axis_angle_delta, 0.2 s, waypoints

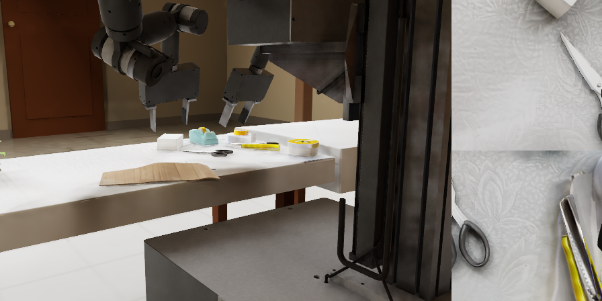R 479 -148 92, 41 17 -90, 33 -94 -3, 86. L 509 50 97, 35 -14 -93, -6 -99 12, 86. Camera -644 644 265, 81 -55 -19, -56 -83 0

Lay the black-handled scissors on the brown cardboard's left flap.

right position: -0.7 0.6 -0.3; rotation: 0.10 -0.56 0.83 2.6
left position: -0.6 0.3 0.1; rotation: 0.06 0.64 0.77 2.8
